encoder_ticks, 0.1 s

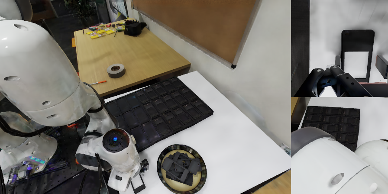R joints -43 36 -1 -145 -6 182 57, 303 -284 13, 0 0 -100, 99 -11 0, 63. Camera 304 -496 696, 31 63 -71, 85 -52 -10
1555,2463,2038,400,1984,4119,2692,63

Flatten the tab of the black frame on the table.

1568,2438,2038,388,1987,4105,2702,64
